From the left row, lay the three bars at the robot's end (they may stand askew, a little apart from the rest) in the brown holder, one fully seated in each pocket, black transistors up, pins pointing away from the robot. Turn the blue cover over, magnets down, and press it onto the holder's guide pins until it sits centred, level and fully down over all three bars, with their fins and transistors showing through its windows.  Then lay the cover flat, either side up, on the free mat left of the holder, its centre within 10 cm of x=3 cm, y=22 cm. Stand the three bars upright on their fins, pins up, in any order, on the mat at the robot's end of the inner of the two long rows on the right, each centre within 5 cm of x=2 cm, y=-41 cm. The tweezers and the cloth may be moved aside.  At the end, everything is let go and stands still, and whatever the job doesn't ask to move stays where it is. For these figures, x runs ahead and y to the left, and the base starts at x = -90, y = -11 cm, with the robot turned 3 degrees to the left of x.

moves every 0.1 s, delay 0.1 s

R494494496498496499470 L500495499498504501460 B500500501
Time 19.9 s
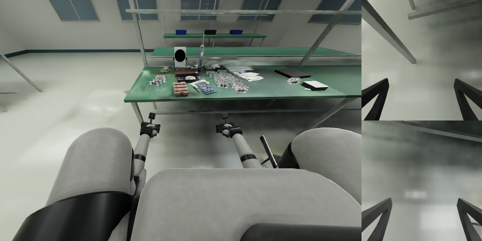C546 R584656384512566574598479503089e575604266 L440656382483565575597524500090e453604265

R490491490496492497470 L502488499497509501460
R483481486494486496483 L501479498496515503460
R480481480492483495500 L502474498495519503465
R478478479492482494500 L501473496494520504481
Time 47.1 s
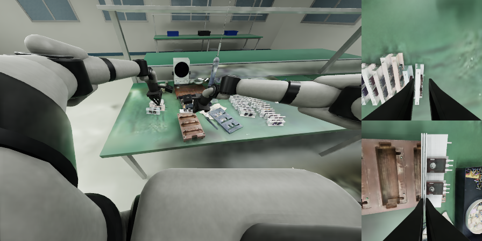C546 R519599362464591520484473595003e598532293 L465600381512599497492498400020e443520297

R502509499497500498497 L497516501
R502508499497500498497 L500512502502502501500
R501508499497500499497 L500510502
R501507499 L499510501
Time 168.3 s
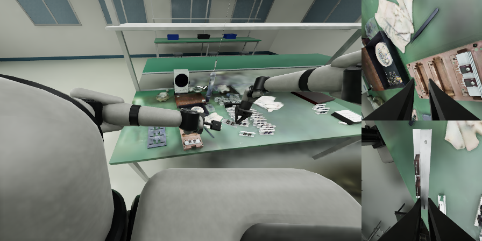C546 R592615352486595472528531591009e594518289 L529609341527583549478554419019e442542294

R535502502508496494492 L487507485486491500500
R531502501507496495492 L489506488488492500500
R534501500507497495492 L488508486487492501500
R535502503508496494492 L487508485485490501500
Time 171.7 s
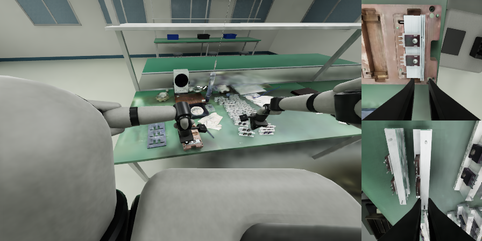C546 R627635357508600500515499599009e601531288 L513626325514599503518501402019e440549292

R499505500
R499505500
R500505500
R500500500
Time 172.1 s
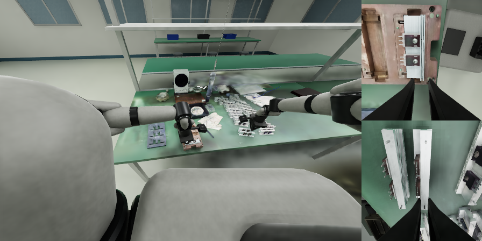C546 R627636357508600500515499599009e601532288 L513626325514599504518501402019e440549292

R500500500
hold
hold
R500500499500500500514 L500502500
R500500499500500500514 L500505500
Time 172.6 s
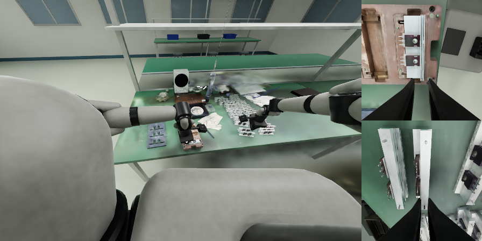C546 R627636357508600500515498599009e601532288 L513626325514599504518501402019e440549292

R500500499500500500512 L500506500
L500507499
L500508500e502496501
L499506501e502494502
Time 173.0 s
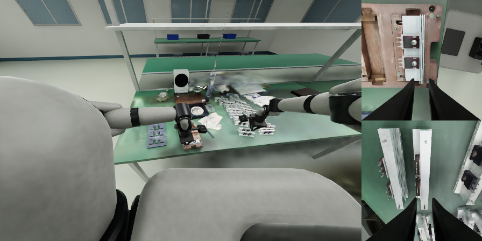C546 R627636357508600500515498599020e601532288 L513629325514599503518501402019e441549292

L499505500
L500504501
L500505501
L500504500
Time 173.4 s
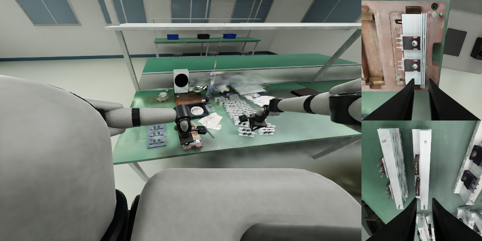C546 R627636357508600501515498599020e601532288 L513631325514599503518501402019e441549293

L500503500
hold
hold
L499501500501501500481
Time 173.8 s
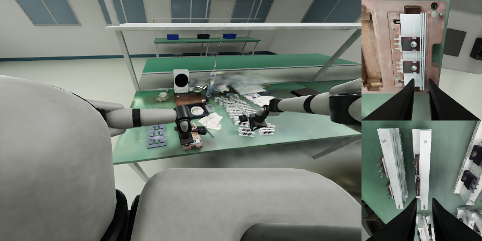C546 R627636357508600501515498599020e601532288 L513631325514599503518500402019e441549293

L499501500501501500481
L499501499500500500493
L499500499
hold
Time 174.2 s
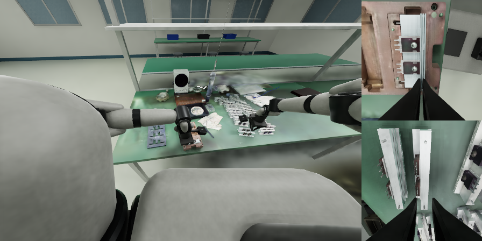C546 R627636357508600500515498599020e601532288 L513632325514599504517501402003e441549293

R500500500 L500500500
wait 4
R501491500 L500497500
R502483500 L500494501
R499470501499501501500 L501485502
R498461502 L502477503
R486466502496503502500 L507467508504503499498
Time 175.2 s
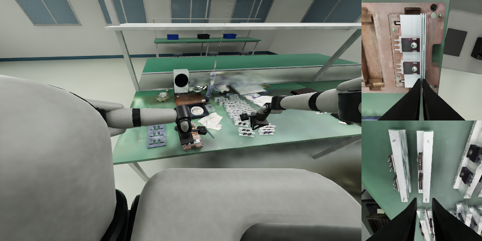C546 R626631357507600499515499599020e601529287 L514630326514599504517501401003e442548293

R476476501493504504500 L509463511508506499498
R477486501495503504500 L507471508506505500498e503474503
R470488502495502505500 L509483512509507500498e506479504
R468483501493504506500 L513491515513510500498
